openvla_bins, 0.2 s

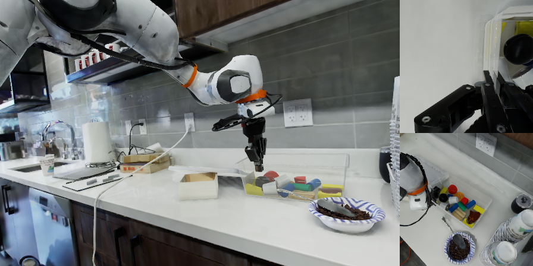R 190 110 745, 17 97 17, 54 -24 81, 9. Camera 279, -10 -99 -6

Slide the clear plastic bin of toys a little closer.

124 128 128 127 130 128 1
